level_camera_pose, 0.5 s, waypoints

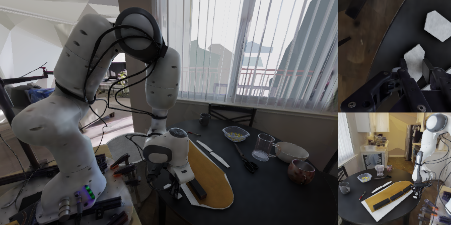R 36 613 446, 0 100 0, 35 0 94, 28. Camera 627, 0 39 92, 100 0 0
R509653362500600500535500594028

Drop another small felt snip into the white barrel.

R507632376500600500535500594000
